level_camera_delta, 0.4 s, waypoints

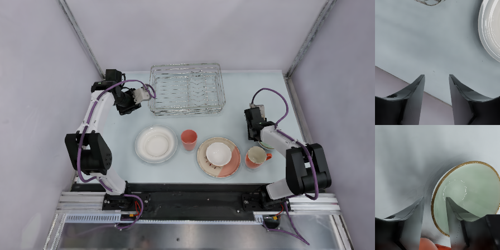R 327 899 479, 36 78 51, 93 -32 -17, 33. L -294 779 568, 22 89 39, 33 30 -89, 37. Camera 955, -2 86 52, 100 2 0

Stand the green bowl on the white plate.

R498501501500499502467 L500500500500500500501
